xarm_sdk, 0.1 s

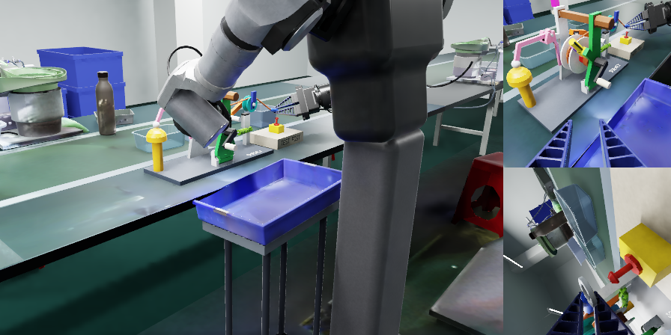R 474 -251 118, 76 58 -30, -49 21 -85, 12. L 244 280 204, 65 -71 -27, -74 -67 0, 29. Camera -569 1004 473, 64 -69 -33, -73 -68 1
right.set_servo_cartesian([474.2, -251.4, 118.5, -109.4, 26.0, -61.7])
right.set_gripper_position(99)
left.set_servo_cartesian([243.9, 279.8, 203.9, -179.1, -74.2, -48.7])
left.set_gripper_position(239)

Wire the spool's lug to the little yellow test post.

right.set_servo_cartesian([475.6, -249.9, 115.4, -109.4, 26.0, -61.7])
right.set_gripper_position(0)
left.set_servo_cartesian([243.8, 280.0, 203.7, -179.1, -74.2, -48.8])
left.set_gripper_position(249)
